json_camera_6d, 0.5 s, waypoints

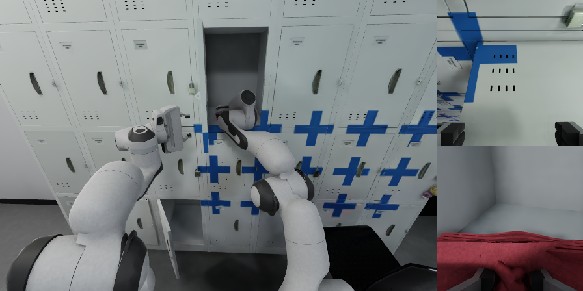R 64 -198 1120, -24 5 97, 96 -11 24, 27. L -134 -85 841, 85 -25 47, -1 -89 -45, 78. Camera 1015, -1 -89 -45
{"right": {"position": [0.064, -0.198, 1.120], "rotation": [-0.122, -0.992, 0.024, 0.964, -0.113, 0.242], "gripper": 0.027}, "left": {"position": [-0.134, -0.085, 0.841], "rotation": [-0.533, -0.376, 0.758, -0.014, -0.892, -0.453], "gripper": 0.078}}

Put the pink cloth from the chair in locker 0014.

{"right": {"position": [0.058, -0.202, 1.121], "rotation": [-0.140, -0.990, -0.002, 0.962, -0.136, 0.236], "gripper": 0.000}, "left": {"position": [-0.133, -0.085, 0.840], "rotation": [-0.533, -0.376, 0.758, -0.014, -0.892, -0.452], "gripper": 0.078}}
